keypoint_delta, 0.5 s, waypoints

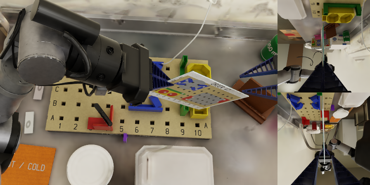R 252 530 214, -90 44 -1, 1 0 -100, 34. L 84 534 214, 76 65 1, -1 0 100, 3. Camera 857, 3 94 34, 100 -3 0

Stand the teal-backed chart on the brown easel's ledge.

R478512500500498506500498497 L500500500501500496500500505
